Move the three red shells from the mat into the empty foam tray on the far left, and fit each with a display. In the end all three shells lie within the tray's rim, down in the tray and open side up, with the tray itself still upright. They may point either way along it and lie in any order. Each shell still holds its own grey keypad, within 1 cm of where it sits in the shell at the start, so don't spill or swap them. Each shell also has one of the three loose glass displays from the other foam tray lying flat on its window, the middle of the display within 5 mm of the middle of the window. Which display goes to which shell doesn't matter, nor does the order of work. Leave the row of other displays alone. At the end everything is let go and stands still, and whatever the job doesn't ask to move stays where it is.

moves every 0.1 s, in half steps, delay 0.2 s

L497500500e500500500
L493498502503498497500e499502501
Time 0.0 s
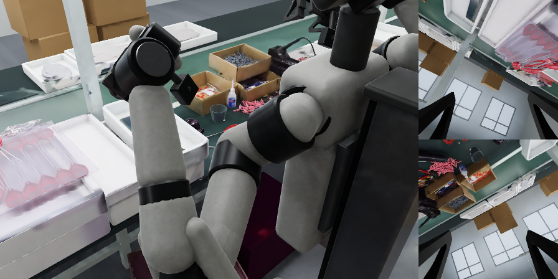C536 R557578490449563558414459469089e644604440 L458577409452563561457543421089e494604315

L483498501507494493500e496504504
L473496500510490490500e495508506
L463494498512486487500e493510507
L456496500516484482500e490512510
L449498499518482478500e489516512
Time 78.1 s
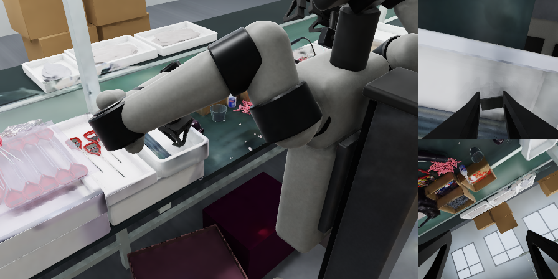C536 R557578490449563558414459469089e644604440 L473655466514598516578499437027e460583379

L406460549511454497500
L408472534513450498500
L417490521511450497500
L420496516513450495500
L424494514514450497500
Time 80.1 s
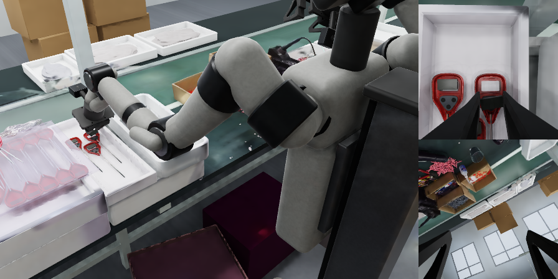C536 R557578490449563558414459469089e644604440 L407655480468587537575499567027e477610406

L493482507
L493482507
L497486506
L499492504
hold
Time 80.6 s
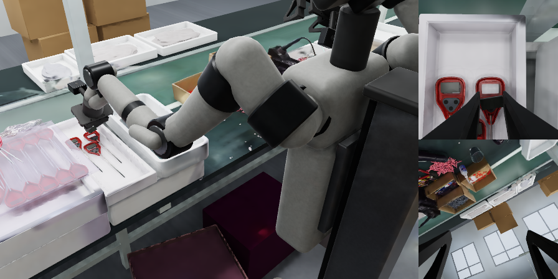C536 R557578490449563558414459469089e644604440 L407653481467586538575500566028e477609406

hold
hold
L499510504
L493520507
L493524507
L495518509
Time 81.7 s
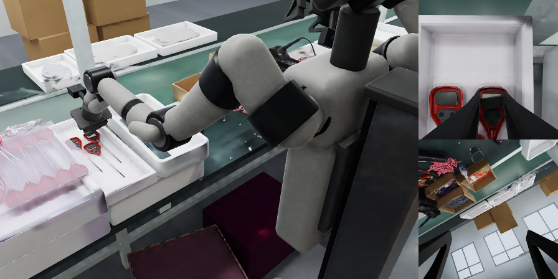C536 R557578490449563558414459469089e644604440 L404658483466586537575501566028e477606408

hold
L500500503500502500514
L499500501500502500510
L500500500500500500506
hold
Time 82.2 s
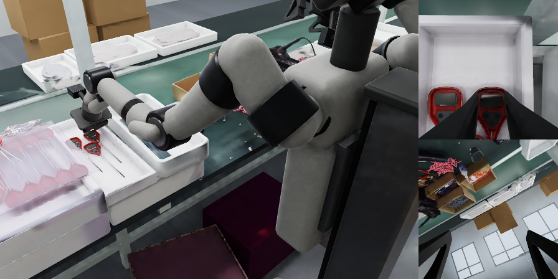C536 R557578490449563558414459469089e644604440 L404658483466586538575500566034e477606408

hold
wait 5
L500492500
L500484500
L496472496
L493464493
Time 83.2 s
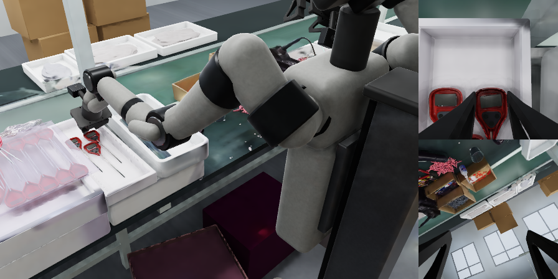C536 R557578490449563558414459469089e644604440 L404657483466586538575500566038e476605408

L494448495
L497440494
L503436494
L505436491
L504446490501500501540
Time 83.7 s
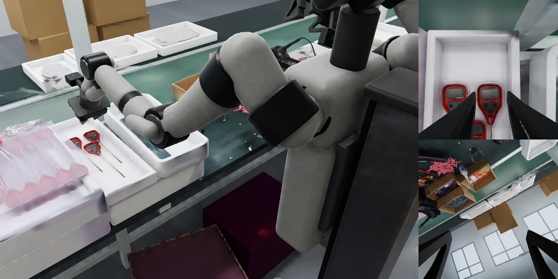C536 R557578490449563558414459469089e644604440 L405647483467586538576500566038e476604408

L503458491500500500540
L498480490499498501532
L497494494500498500512
L497498497
L500504497
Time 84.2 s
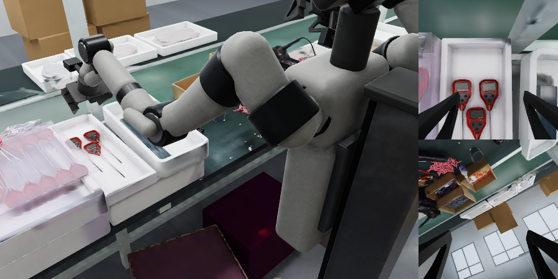C536 R557578490449563558414459469089e644604440 L406636482466586539576500566079e475603408

L500504497
L500504497
L500504497
L500504497
hold
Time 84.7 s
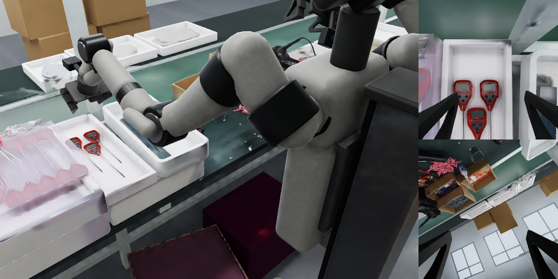C536 R557578490449563558414459469089e644604440 L406636482466585539575500566080e475603408

hold
hold
hold
hold
hold
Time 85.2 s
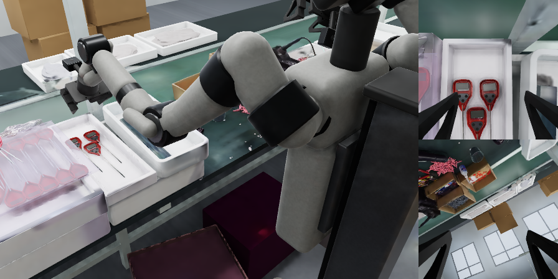C536 R557578490449563558414459469089e644604440 L406636482466586539575500566080e475603408

hold
hold
hold
hold
hold
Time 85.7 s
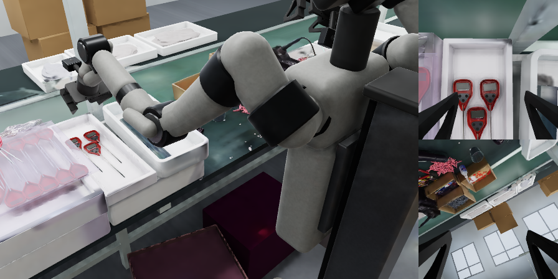C536 R557578490449563558414459469089e644604440 L406636482466586539575500566080e475603408

done
